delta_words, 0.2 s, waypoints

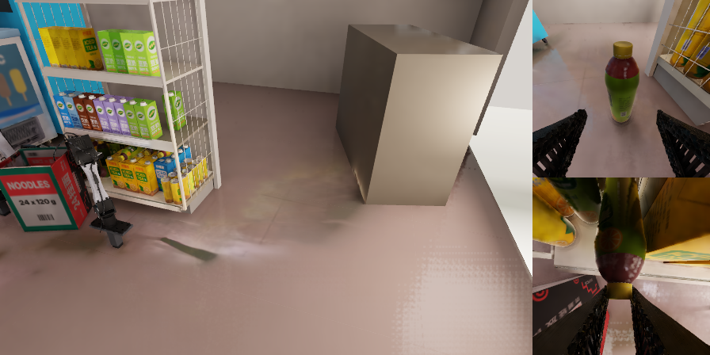R -986 943 1558, 12 92 37, 97 -4 -23, 30. L -1378 1005 1827, 51 38 77, 83 0 -55, 94. Camera 1074, 0 53 85, 100 0 0

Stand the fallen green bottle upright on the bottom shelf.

R right 1 up 31 away 17 tipaway 12 cw 1 tipright 1 close 5 L down 1 tipaway 0 open 1
